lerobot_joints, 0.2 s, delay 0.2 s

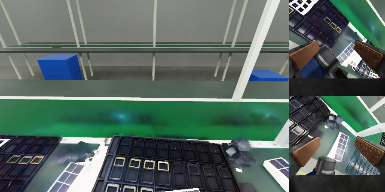R joints -86 74 150 -101 145 -32, 251 -506 257, 58 0 -82, 49 -80 34, 75. L joints -101 -75 -146 112 -153 150, 243 527 248, 53 -2 -85, 50 -80 33, 75. Torso joints 89. Base. Head 0 30. Camera 11 2 603, 87 1 -49, 1 -100 -1
{"right_j1.pos": -86.0, "right_j2.pos": 73.8, "right_j3.pos": 149.5, "right_j4.pos": -101.0, "right_j5.pos": 145.0, "right_j6.pos": -32.0, "right_grip.pos": 100, "left_j1.pos": -101.0, "left_j2.pos": -75.2, "left_j3.pos": -145.9, "left_j4.pos": 112.3, "left_j5.pos": -153.1, "left_j6.pos": 150.1, "left_grip.pos": 100, "t1.pos": 89.0, "forward.pos": 0.0, "left.pos": 0.0, "turn_left.pos": 0.0, "pan.pos": 0.0, "tilt.pos": 30.0}

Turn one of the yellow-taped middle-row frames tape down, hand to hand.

{"right_j1.pos": -86.0, "right_j2.pos": 73.8, "right_j3.pos": 149.5, "right_j4.pos": -101.0, "right_j5.pos": 145.0, "right_j6.pos": -32.0, "right_grip.pos": 100, "left_j1.pos": -101.0, "left_j2.pos": -75.2, "left_j3.pos": -145.9, "left_j4.pos": 112.3, "left_j5.pos": -153.1, "left_j6.pos": 150.1, "left_grip.pos": 100, "t1.pos": 89.0, "forward.pos": 19.4, "left.pos": 0.6, "turn_left.pos": 0.0, "pan.pos": 0.0, "tilt.pos": 30.0}
